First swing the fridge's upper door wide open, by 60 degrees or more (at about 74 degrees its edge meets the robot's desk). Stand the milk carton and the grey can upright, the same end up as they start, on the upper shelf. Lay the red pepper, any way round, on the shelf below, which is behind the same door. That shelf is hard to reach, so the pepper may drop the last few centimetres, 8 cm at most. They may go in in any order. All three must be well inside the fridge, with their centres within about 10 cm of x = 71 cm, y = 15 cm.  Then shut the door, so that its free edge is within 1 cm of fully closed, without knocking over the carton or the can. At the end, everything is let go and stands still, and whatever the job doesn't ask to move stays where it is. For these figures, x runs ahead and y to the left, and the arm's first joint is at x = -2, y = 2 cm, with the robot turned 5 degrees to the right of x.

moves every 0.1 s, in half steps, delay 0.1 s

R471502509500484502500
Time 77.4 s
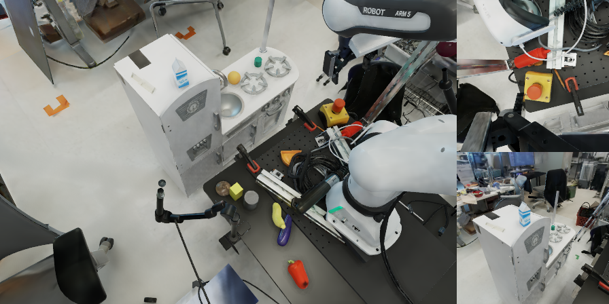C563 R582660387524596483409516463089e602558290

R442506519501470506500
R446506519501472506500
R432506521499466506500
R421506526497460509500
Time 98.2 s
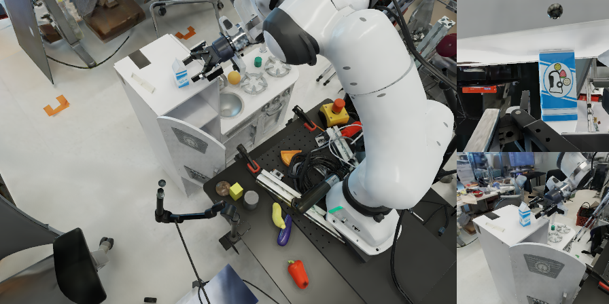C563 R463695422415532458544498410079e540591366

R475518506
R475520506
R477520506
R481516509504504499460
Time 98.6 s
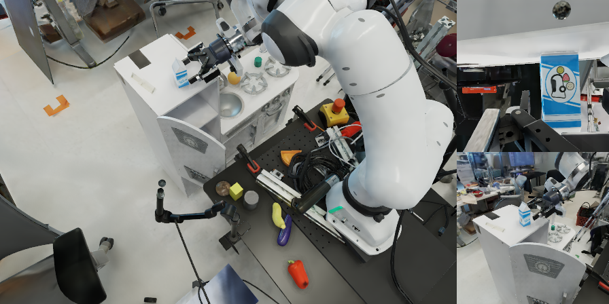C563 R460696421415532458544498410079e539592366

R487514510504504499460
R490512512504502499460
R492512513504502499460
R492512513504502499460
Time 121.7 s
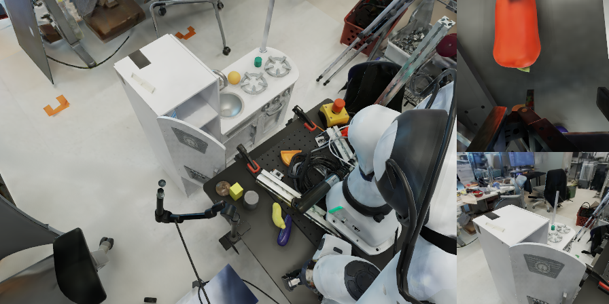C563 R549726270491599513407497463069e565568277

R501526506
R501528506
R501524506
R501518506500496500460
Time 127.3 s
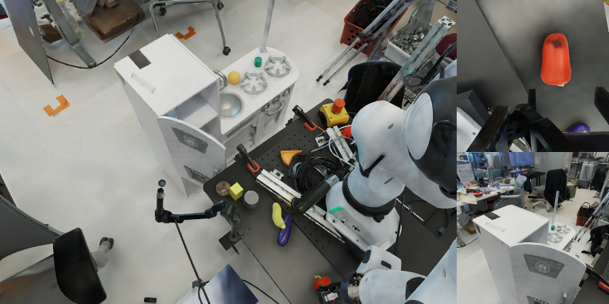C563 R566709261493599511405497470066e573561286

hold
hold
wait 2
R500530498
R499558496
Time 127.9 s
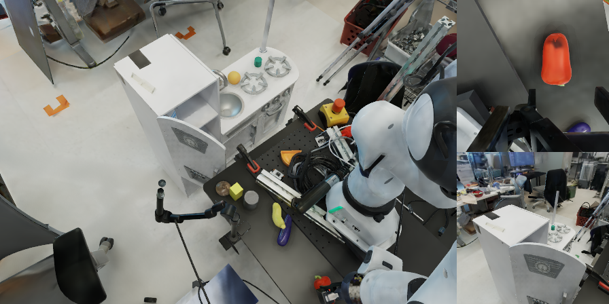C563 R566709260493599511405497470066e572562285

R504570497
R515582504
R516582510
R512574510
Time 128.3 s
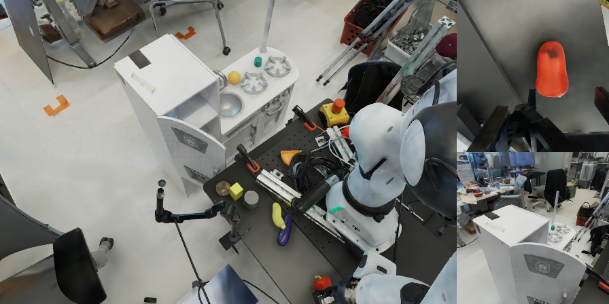C563 R565717258491599511405495470066e571565279

R510556511
R508548511
R505542507
R503540506
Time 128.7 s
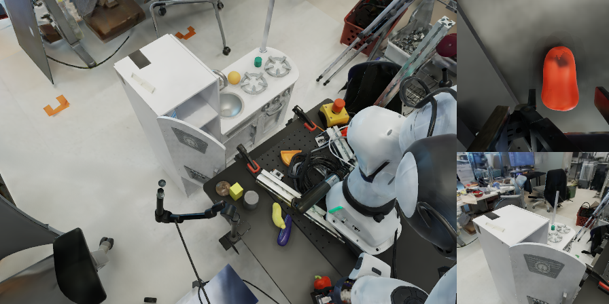C563 R565723259492599512405496470066e571568274

R505538507
R507532507
R507532509
R505532507
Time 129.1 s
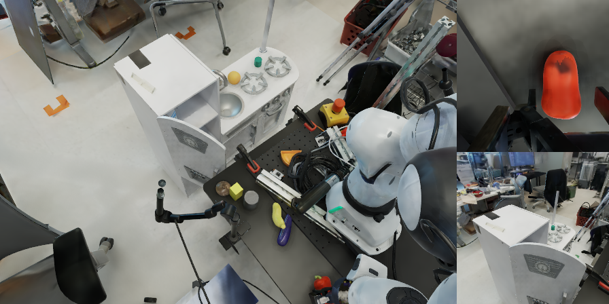C563 R565726259492599512405496470066e571570271

R505534507
R505530509e519512479
R505524509500498498460e517510481
R505520507500498498460
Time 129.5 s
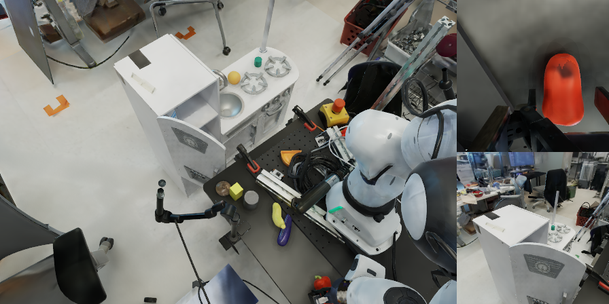C563 R565728259492599512405495470064e573571269

R507516507499500496460
R505514505499500496460
R503514508499500496460
R503514508499500496464
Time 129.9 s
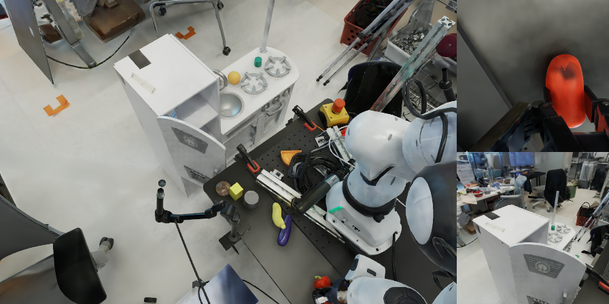C563 R565728259492599512405495470034e573571269

R505512507499500496466
R505512507499500496466
R505512507499500496466
R505512507
R505512507
R505512507
R505512507
R505512507
R505512507
R505512507
R505512507
R505512507
R505512507
R505512507
R505512507
R502488512
R499464516500498498490
R482434537502494500490
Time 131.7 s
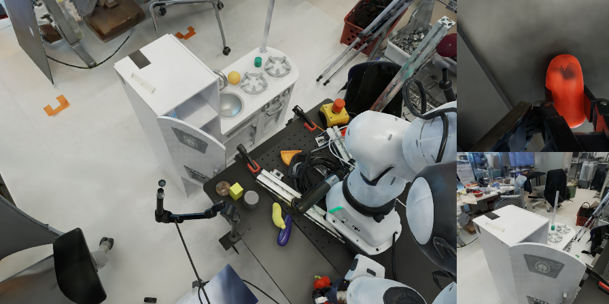C563 R566728259492599512405496470034e572570271

R464404556504492501490
R441392578505488505490
R426390595504486510490
R441418576501488508490
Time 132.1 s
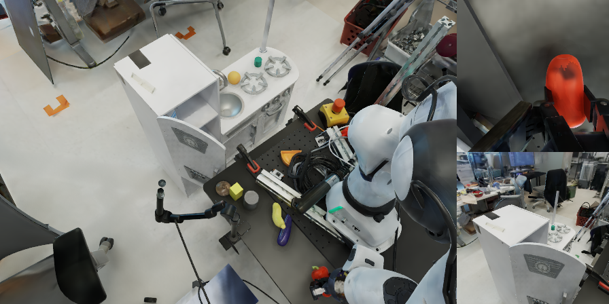C563 R559717268492599515406497466034e570565280

R468444552501492508490
R492466528501494506490
R508480513500494502490
R513486508
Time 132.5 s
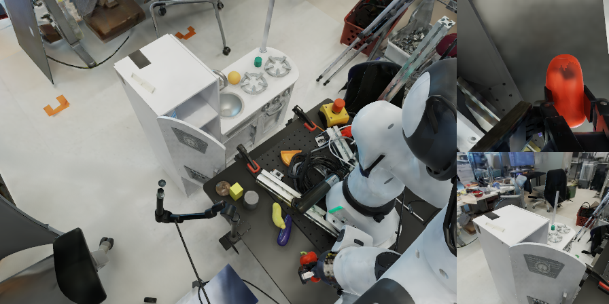C563 R554712273489598514407494464034e572560288

R509488509
R501490508
R497490507
R497494505
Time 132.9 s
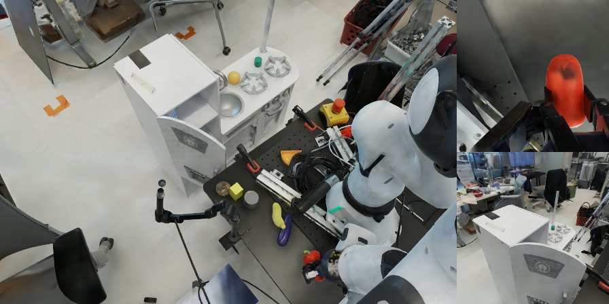C563 R556711274489598514407495462034e574559289

R498496502
hold
hold
hold
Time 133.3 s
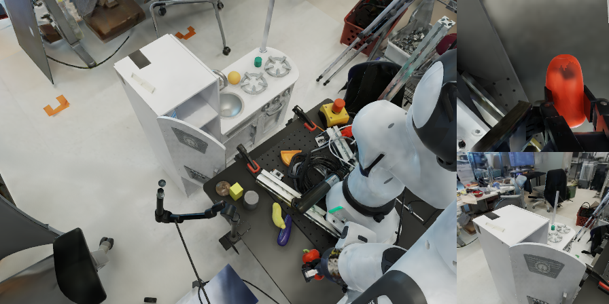C563 R555710274488598514407494463034e574559291

hold
R485490521502496502490
R468478543505494503490
R453466562505492507490
R440462572504490510490
R437460577502488510490
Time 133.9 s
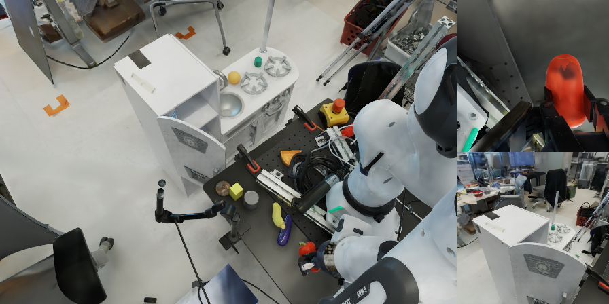C563 R551707281487598517409495459034e576557294

R435458577502488510490
R435460577500488510490
R435464575500488512490
R437468575500488512490
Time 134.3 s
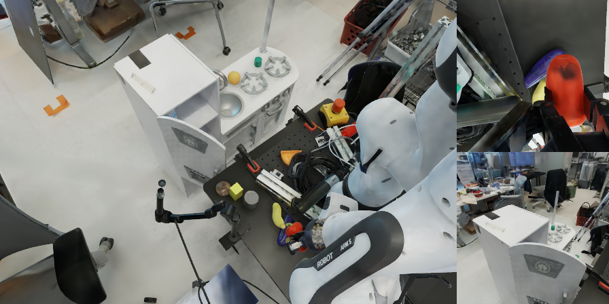C563 R542701293482596520412493453034e582555301

R436472573498486512490
R433474575498482512490
R431474578498482512490
R431476580498482512490
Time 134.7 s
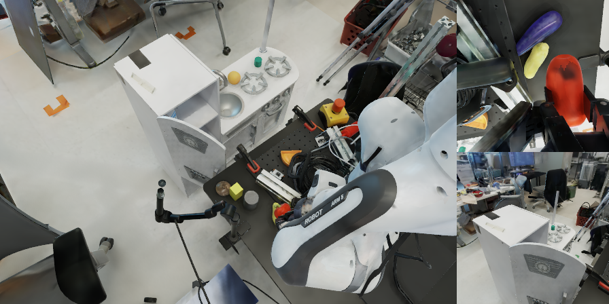C563 R535697305477595520415490448034e588553307

R431476580498480512490
R431478580498480514490
R433480579498478514490e544500523
R436482581498478514490
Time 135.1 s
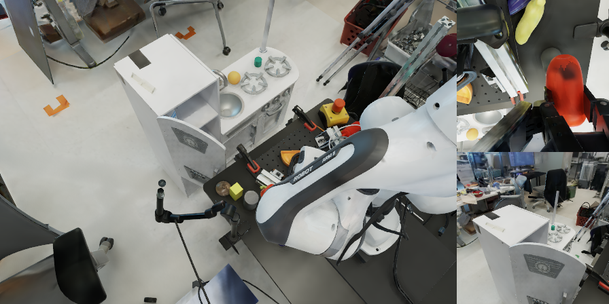C563 R526693317471594519420487441034e593553312

R438482583498478514490
R436484585498476514490
R440486584500476512490
R442488584500476512490
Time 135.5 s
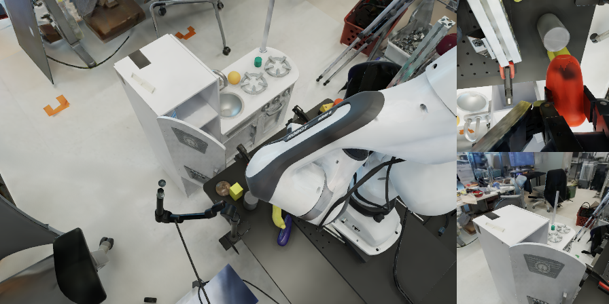C563 R518691330463591517427483434034e597553314

R444492584500474512490
R446494583498474512490
R448496583498474512490
R450500583498472512490
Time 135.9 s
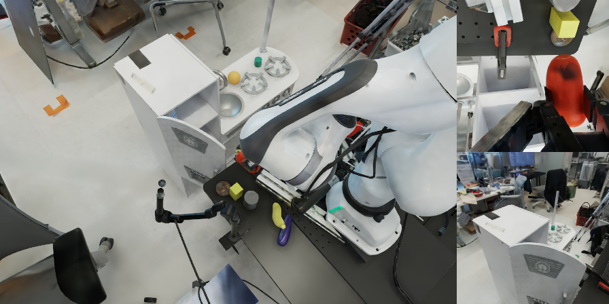C563 R511689343457589514436480426034e598553315

R448502585498472514490
R445502588500472514490
R441508590500470514490
R439518590500470512490
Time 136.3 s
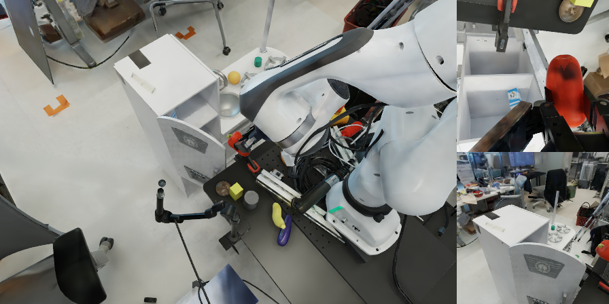C563 R505687355448585509448477418034e596553315

R441528588500470510490
R441542588497470509490
R441552586497470509490
R443560586497470509490
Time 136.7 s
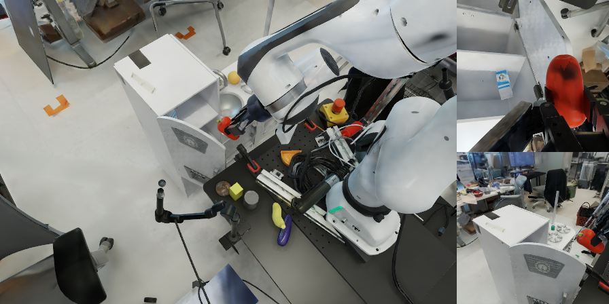C563 R497688367440580502462474411033e588553320

R446574581497470509490
R447584577497468509490
R448592571495468509490
R451602564495470509490
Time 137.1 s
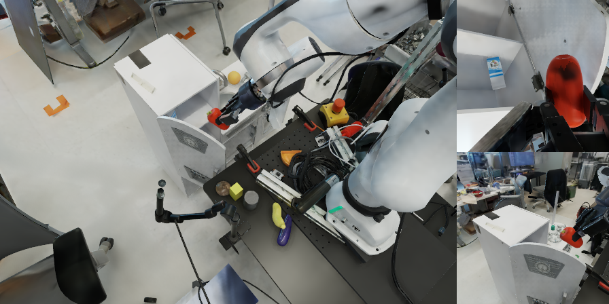C563 R490694378434575494476472407033e575555330

R454610556495470509490
R459618549495470509490
R464624540495472509490
R467628536493474509490
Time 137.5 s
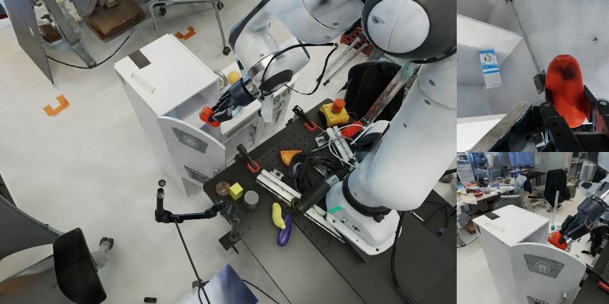C563 R483705385430570486490471405033e560562342

R470628531493474509490
R473630524493476507490
R479632520491478507490
R482634513491480507490
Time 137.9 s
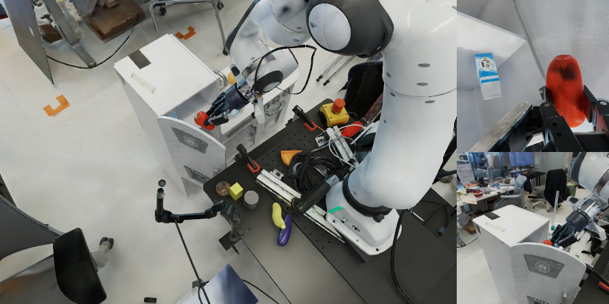C563 R478719390427565479501470405033e549573353

R487636506489480508490
R490636500489482508490
R491636495487482506490
R494636489487484506490
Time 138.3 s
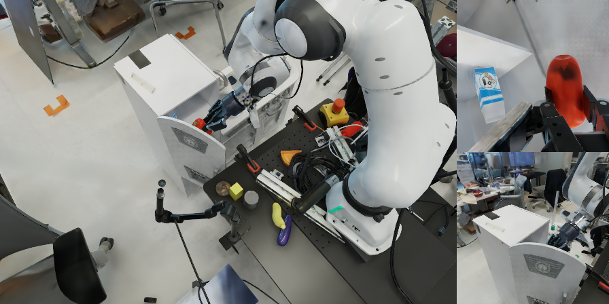C563 R476734392425560472509468406033e541587363

R497636482487486506490
R501636478486486504490
R503636477486490504490
R503634479487494506490
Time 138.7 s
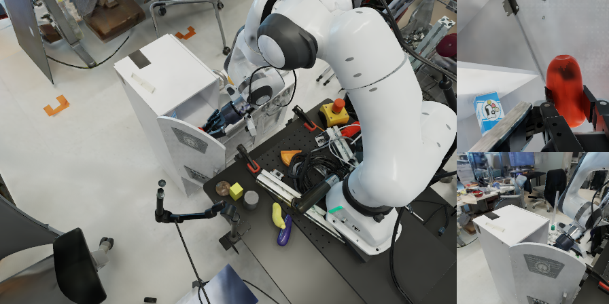C563 R474749391424556467514465407033e536602370

R503634479487496506490
R496632490491504507490
R492632501493510507490
R489630506495514507490
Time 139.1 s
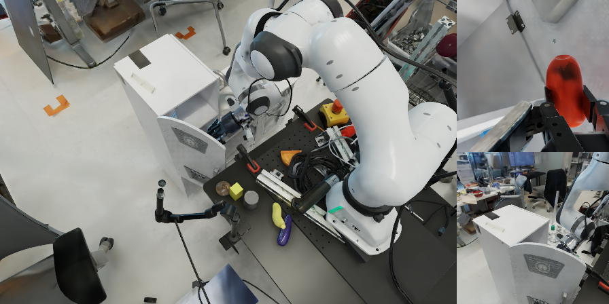C563 R472764392421552468513464408033e535616375

R486626514499520506490
R483624521503524506490
R483620523505526505490
R484620529506528501490
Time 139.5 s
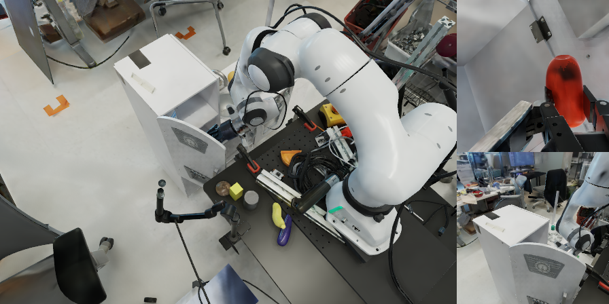C563 R468776397415549481502467406033e535630378

R483620533508532499490
R486610528508528497490
R485608531510530496490
R483608533511532494490e484604464
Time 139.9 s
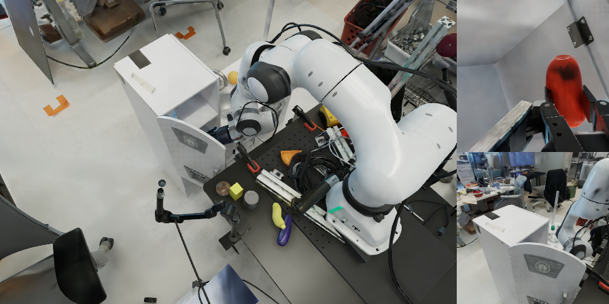C563 R463786405412547499486472405033e534641377

R488596526509528495490e477592457
R487598522509526493490
R487598518509524491490
R489594520508522489490
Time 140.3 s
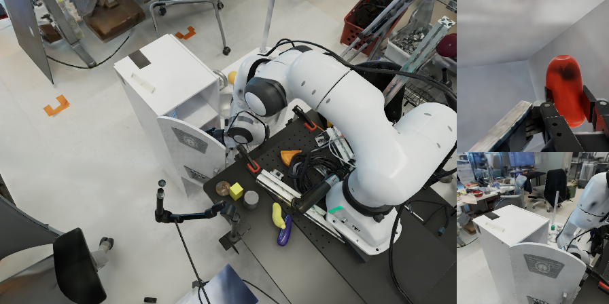C563 R459794414414547520467478408033e533650374

R492586515508520489490e486586450
R495580509506516489490e488580451
R498574500505512491490
R501568494505506491490
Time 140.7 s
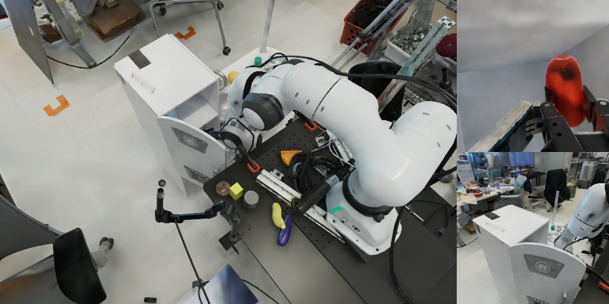C563 R455799420418547533454482413033e532657370

R508562489503502491490
R512558488502500490490
R512556488502500490490
R510556488502502490490
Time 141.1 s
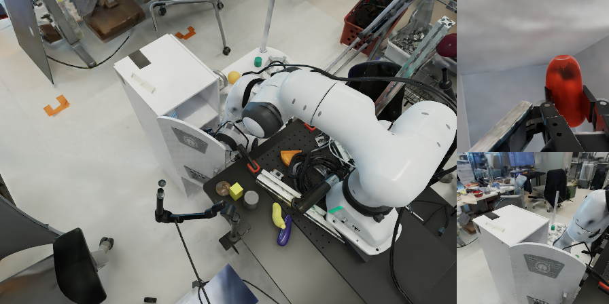C563 R454802423421547538450484415033e532662368

R508556485503502491490
R509554480501500492490
R512552476501498492490
R514548475499498492490
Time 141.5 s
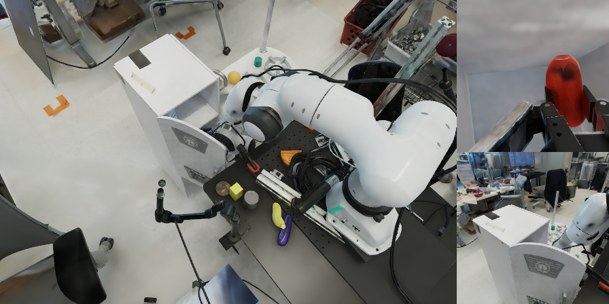C563 R453803424422548541448486416033e532664367

R516546475499498492490
R518544473499498492490
R518542471499498494490
R520542471499496494490
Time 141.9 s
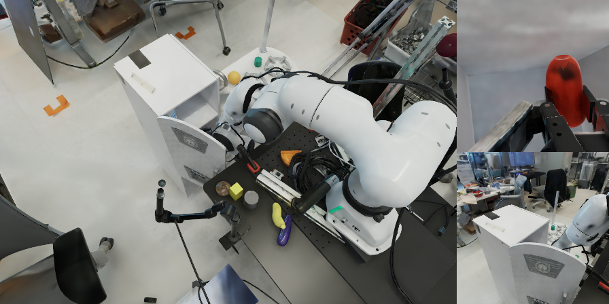C563 R453804424423548541447486416033e532666366

R516536475499498494490
R512526484
R503512495
hold
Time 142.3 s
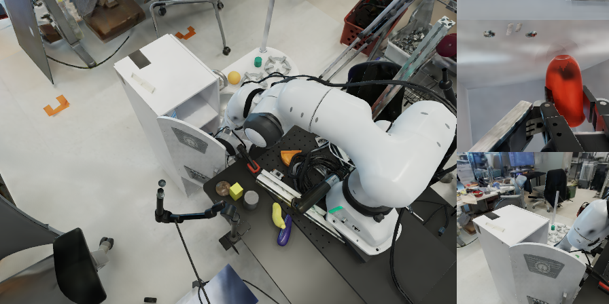C563 R455810420423550539448487415033e533668365

R499494508
R501494508
R503496506
R505498503
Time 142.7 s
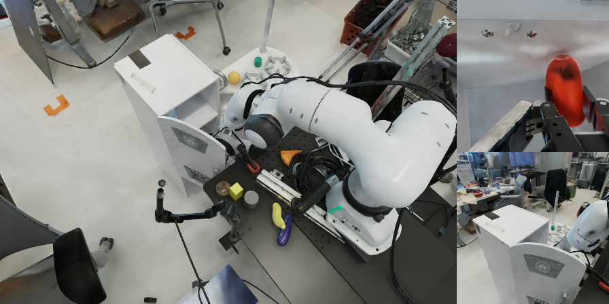C563 R454809421423550539449488415033e533669365

R504498501
R502498500
hold
hold
R504496501
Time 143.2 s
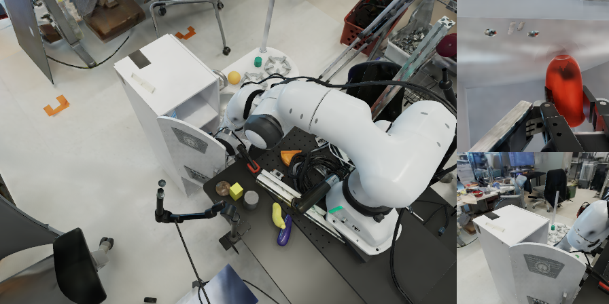C563 R454809421423550539449488415033e533669365

R504496501
R504496501
R504496501
R502496502
R503496504
R501498504
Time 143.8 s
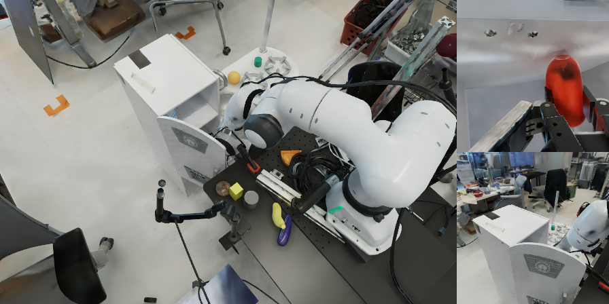C563 R455809421423551539449488415033e533669365

hold
hold
hold
R500500502498502502540
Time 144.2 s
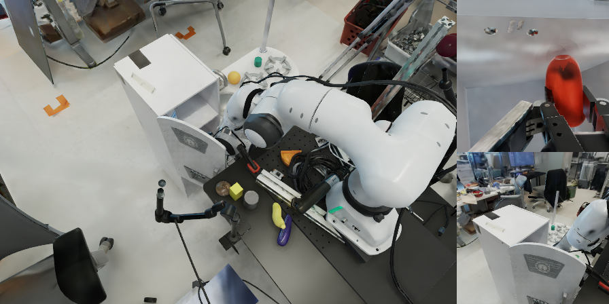C563 R455809421423551539449488415033e532668365

R501500504498502502540
R500500502498502502540
R500500502498502502534
R500500502500502502525
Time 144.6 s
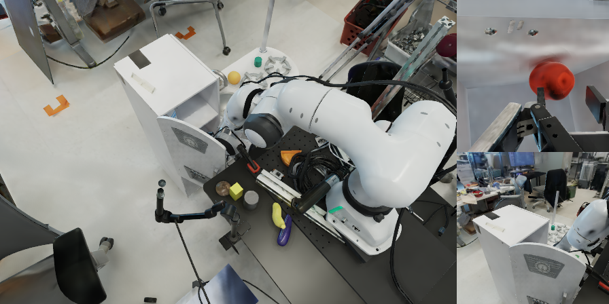C563 R455809421423551539448488415058e532668365

R500500502500500502517
R500500502500500502508
hold
hold
